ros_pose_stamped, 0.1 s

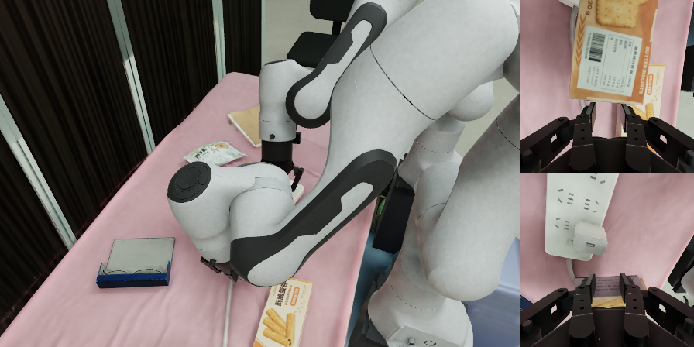R 352 136 142, -17 39 -90, -98 -14 12, 32. L 336 371 150, -13 -19 -97, -98 -15 16, 32. Camera 148 724 827, 28 -66 -69, -92 -39 0
right_pose: {position: {x: 0.3519, y: 0.1361, z: 0.1416}, orientation: {x: -0.727, y: 0.651, z: 0.198, w: 0.093}}
right_gripper: {position: 0.0321}
left_pose: {position: {x: 0.3356, y: 0.3715, z: 0.1496}, orientation: {x: 0.758, y: -0.642, z: 0.013, w: 0.115}}
left_gripper: {position: 0.0320}

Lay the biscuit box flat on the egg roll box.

right_pose: {position: {x: 0.3289, y: 0.1948, z: 0.1446}, orientation: {x: -0.719, y: 0.652, z: 0.210, w: 0.115}}
left_pose: {position: {x: 0.3087, y: 0.3887, z: 0.1496}, orientation: {x: 0.746, y: -0.652, z: -0.005, w: 0.136}}
